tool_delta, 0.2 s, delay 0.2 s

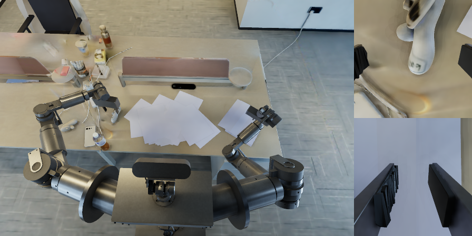R 571 1295 706, 20 94 27, 79 1 -62, 28. L -475 1278 770, 0 100 0, 98 -1 -20, 84. Camera 1362, 0 87 49, 100 0 0

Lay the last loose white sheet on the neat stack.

R488500533500500500501 L500500500500500500501
